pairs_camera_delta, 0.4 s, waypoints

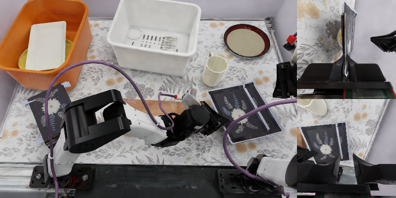R 419 -22 694, -8 0 100, 99 -15 8, 39. L 257 72 746, 78 -27 56, 36 -55 -76, 6. Camera 775, -1 -48 -88

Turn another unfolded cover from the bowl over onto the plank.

R: position x=+6 y=+4 z=-1 rotation rx=-5.0 ry=+3.5 rz=+1.3 grip=+1 | L: position x=-1 y=-9 z=-17 rotation rx=-0.6 ry=-2.8 rz=+1.2 grip=-6
